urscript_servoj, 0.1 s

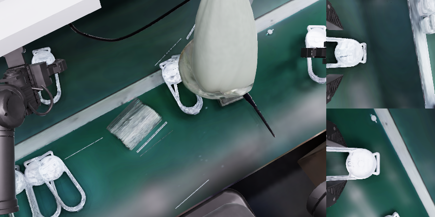R joints 26 -47 -41 -104 -99 67 -48, 332 -583 46, 35 -21 -91, -51 -86 0, 64. L joints -56 16 -39 -61 57 64 22, 666 96 43, 51 -14 -85, -26 -97 0, 83. Camera 146 11 1051, 25 -14 -96, -49 -87 0
servoj([0.4569, -0.8176, -0.7173, -1.8137, -1.7206, 1.1613, -0.8333]) # right
rq_move(104) # right
servoj([-0.9709, 0.2719, -0.6819, -1.0704, 1.0034, 1.1135, 0.3906]) # left
rq_move(58) # left

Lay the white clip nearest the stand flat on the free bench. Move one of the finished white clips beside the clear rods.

rq_move(136) # right
servoj([-1.1025, 0.1911, -0.6983, -0.8586, 1.0050, 1.2366, 0.3633]) # left
rq_move(57) # left
